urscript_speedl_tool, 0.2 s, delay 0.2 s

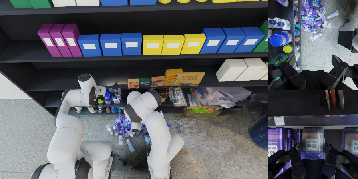R 52 1203 676, 13 20 97, -99 0 14, 52. L -275 931 497, 2 100 2, 4 2 -100, 85. Camera 1250, 0 83 56, 100 0 0

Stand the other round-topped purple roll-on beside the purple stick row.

speedl(in_tool([-0.002, 0.000, -0.052, 0.00, 0.00, 0.00]), a=5) # right
rq_move(53) # right
speedl(in_tool([0.000, 0.000, 0.000, 0.00, 0.00, 0.00]), a=5) # left
rq_move(0) # left
